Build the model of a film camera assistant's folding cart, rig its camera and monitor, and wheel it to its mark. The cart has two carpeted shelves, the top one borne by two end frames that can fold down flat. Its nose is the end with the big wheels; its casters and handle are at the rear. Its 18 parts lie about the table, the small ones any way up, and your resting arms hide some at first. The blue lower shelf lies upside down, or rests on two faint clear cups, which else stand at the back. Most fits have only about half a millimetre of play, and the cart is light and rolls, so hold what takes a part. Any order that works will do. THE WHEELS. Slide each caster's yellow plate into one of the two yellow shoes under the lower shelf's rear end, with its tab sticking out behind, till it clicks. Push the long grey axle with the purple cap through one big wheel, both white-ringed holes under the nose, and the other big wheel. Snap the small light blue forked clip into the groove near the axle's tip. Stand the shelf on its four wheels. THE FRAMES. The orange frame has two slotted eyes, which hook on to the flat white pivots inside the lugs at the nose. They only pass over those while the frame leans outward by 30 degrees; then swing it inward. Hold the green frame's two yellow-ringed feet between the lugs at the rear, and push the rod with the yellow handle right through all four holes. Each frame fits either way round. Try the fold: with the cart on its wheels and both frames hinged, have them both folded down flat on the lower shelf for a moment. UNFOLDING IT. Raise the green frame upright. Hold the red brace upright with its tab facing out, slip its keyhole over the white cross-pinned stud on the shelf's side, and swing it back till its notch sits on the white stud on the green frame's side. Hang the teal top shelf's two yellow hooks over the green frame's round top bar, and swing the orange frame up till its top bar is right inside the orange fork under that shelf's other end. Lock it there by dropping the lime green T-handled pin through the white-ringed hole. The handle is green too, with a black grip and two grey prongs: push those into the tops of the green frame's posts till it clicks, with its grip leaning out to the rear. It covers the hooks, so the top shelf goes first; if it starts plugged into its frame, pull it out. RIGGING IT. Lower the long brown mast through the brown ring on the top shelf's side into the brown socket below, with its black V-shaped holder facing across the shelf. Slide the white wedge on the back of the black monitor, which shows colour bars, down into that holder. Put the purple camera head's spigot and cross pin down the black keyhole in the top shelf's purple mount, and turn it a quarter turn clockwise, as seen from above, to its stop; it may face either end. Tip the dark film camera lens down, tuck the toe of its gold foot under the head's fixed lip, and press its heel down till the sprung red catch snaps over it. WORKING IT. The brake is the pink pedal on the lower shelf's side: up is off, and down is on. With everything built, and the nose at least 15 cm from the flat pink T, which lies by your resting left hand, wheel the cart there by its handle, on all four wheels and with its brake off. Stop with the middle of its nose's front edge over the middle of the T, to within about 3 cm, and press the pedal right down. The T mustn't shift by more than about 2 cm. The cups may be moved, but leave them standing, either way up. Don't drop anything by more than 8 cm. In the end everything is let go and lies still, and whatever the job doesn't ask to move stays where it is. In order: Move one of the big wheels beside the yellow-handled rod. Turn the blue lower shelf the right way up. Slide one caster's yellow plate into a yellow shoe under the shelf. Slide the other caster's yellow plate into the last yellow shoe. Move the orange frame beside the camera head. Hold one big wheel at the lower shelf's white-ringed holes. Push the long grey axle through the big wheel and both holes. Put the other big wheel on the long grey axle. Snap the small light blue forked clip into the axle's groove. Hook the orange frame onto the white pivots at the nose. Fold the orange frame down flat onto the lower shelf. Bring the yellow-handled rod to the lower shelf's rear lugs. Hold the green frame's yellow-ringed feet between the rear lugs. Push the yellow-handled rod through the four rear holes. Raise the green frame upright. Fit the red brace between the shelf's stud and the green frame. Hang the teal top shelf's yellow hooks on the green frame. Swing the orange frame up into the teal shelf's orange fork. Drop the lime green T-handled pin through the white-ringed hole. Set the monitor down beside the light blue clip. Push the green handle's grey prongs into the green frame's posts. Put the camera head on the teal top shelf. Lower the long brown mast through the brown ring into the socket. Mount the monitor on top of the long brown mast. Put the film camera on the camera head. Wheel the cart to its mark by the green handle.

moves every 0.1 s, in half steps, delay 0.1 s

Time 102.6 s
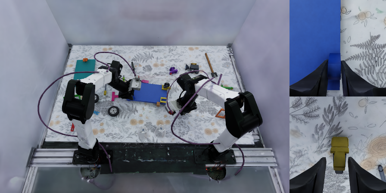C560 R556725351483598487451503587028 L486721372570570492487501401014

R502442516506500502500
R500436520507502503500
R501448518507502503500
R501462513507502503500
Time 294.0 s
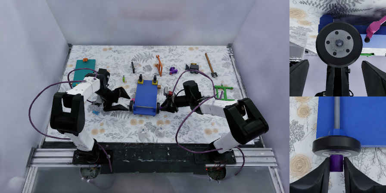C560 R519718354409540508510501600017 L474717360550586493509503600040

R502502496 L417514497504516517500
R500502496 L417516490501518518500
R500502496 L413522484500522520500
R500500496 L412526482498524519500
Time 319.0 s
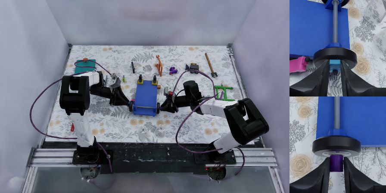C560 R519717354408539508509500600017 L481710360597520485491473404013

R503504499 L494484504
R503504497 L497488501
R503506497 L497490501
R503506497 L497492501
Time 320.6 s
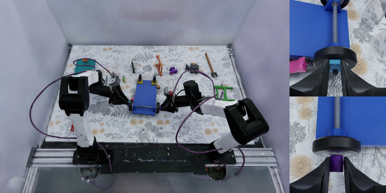C560 R519717354408539508508500600017 L480708360597520486491473404013

R503504499
hold
hold
L499504502
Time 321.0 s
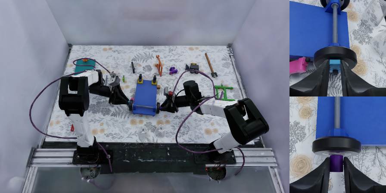C560 R519717354408539508509501600017 L480707360597520486492472404013

L499504502
L499504502
L500504500
L499504502
L499504502
L504502500
L511500500
L515498500
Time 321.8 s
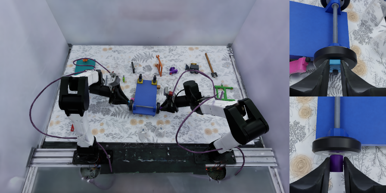C560 R519718354408539508509501600017 L480708360597520486492472404013

L519496497
L517494496
L513496499
R496494500 L510500498
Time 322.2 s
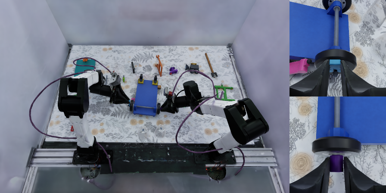C560 R520719353409541508510502599017 L481706361597521488493474404013

R496494500 L509508495
R496494500 L509510493
R497494501 L509510493
R497494501 L508510492
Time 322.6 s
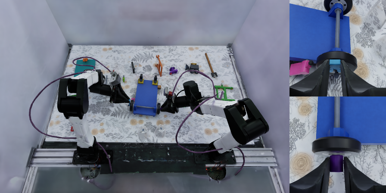C560 R520719353409541508510502599017 L482706361597521488494474404013

R497494501 L507508494
R496494500 L505508493
R496494500 L505508493
R496494500 L505508493
R497494501 L506506496
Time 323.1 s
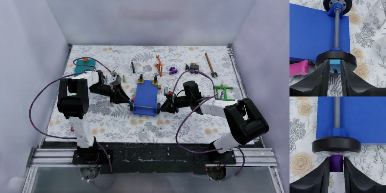C560 R520719353409541508510502599017 L482706361597521488494473404013

R497494501 L505504498
R497494501 L503502497
R497494501 L503502499
R497494501
R497494503 L503502499
R497494503
R496494500
R497496501
R497496501 L502506496
R497496501 L502512496497502501490
R497496501 L501516494
R497496501 L501522492497502503490
R497496501 L500520491
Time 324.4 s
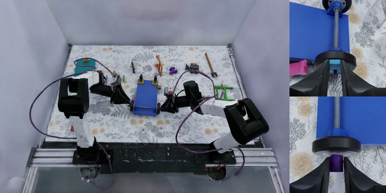C560 R520718354409540508510502600017 L482708361597520487493472404013

L498520490498504504490
L498518490498504506490
L497520488495504507490
L497524488495504507490
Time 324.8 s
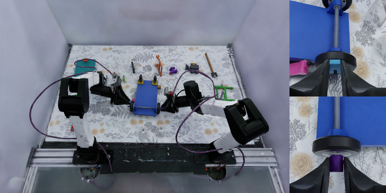C560 R520718354409540508509502600017 L482708360597520487493473404013

L495528487494504508490
L494532484494506508490
L493536482493506510490
L494542480493506512490
L492546477494508513490
L491550476494508515490
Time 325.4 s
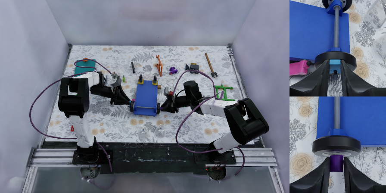C560 R520718354409540508509502600017 L482708360597519488493472404013

L491554476493510517490
L491552476495510517490
L491552476495510517490
L491552476497510518490
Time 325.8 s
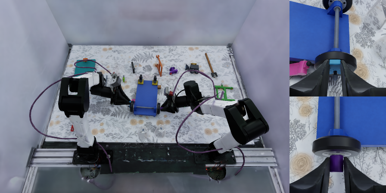C560 R520718354409540508509502600017 L482709361598518488494471404013

L491552476497512518490
L491552476496512520490
L489552476496512520490
L490554474496512520490
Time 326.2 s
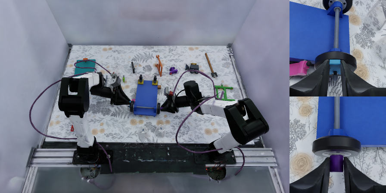C560 R520718353408540508509502600017 L482709361598517489494471404013

L490552474496512520490
L489552476496512520490
L491552476498512521490
L489552476496512520490
L489552476496512520490
L489552476496512520490
L490552474496512520490
L500500500500500500490
L500500500
hold
L499504497
L496500498
L494498499
L494498499
L496498500
L496498500
L496498500
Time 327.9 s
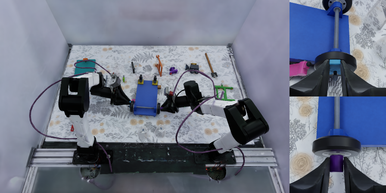C560 R520718353408540508509502600017 L482708360598517488493472404013

L496498500
L496498500
L496498500
L496498500
L496498500
L496498500
L496498500
L496498500
L496498500
L496498500
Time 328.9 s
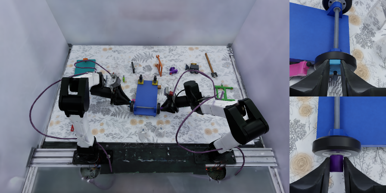C560 R520718354408540508509502600017 L482708360598517488493472404013

L496498500
L496498500
L496498498
L496498500
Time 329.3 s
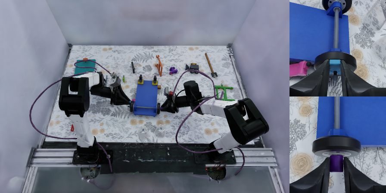C560 R520718353408540508509502600017 L482708360598517488493472404013

hold
hold
hold
R500500504
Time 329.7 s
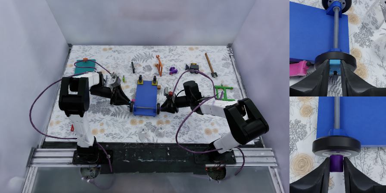C560 R520718353408540507509502600017 L482708360598518488493471405013

R500500504
R500500504 L498494504
R503500503 L498490506
R503500503 L498490504
L498492504
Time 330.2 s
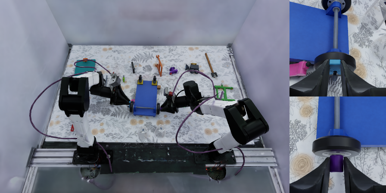C560 R519718353408540507509501600017 L482708360598518487493470405013

L498496504
L498498506
L498498504
L498498504
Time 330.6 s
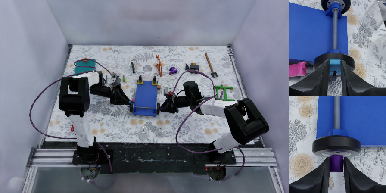C560 R519718353408540507509501600017 L482707360598518487493470405013

L498498504
L498498504
hold
hold
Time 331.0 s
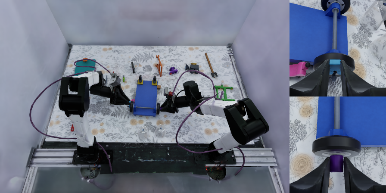C560 R519718353408540507509501600017 L482707360598518487493470405013

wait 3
L498500504
L497500507
L498500506
L497502503
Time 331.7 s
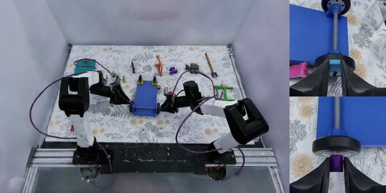C560 R519718353408540508509501600017 L482706361598518487492472404013

L496508500
L496508500
L497508501
L497508501
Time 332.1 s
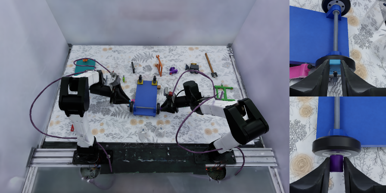C560 R519718353408540508509501600017 L482706361598518487492472404013

L497508501
L497506501
L497504501
L497504501
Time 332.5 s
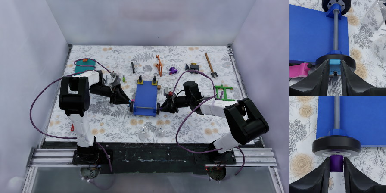C560 R519718353408540508509501600017 L481707361598518487493471405013

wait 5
L499506497
L498512495499502502490
L499516493
L498520490497502503490
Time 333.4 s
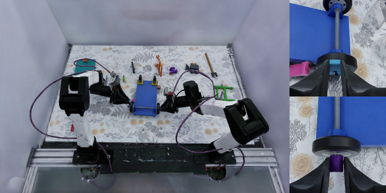C560 R519718353408540508509501600017 L481708361598517487493471405013

L497518488
L497518488498502504490
L497520488499504506490
L497520488499504506490
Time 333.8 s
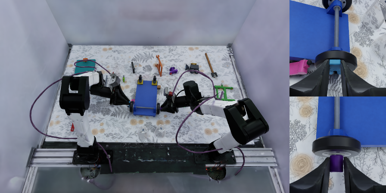C560 R519718353408540508509501600017 L481709360598517487493470405013

L497524488499504506490
L496528485499506508490
L496530485499506508490
L495532482498506510490
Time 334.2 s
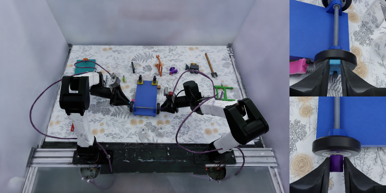C560 R519718353409540507509501600017 L481710360598517487493470405013

L493536482498508510490
L494538480497508512490
L495532482497508512490
L495532482499508513490
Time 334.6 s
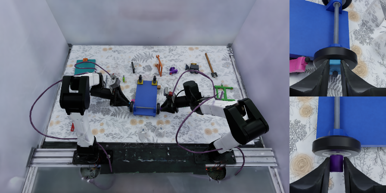C560 R519718353409540507509501600017 L481711360598517487493469405013

L495532482499508513490
L495532482500508511490
L495532482500510511490
L495532481502510512490
